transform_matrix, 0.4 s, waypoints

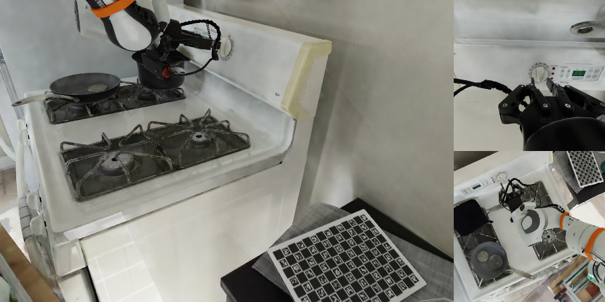R 704 118 227, 93 -27 -25, 27 96 0, 39. Camera 70 -466 410, 66 53 -53, 65 -76 4
matrix: -0.241 0.275 0.931 0.704 0.070 0.961 -0.266 0.118 -0.968 0.001 -0.251 0.227; gripper: 0.039

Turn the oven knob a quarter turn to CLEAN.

matrix: -0.248 0.273 0.929 0.729 0.073 0.962 -0.263 0.117 -0.966 0.002 -0.258 0.216; gripper: 0.040
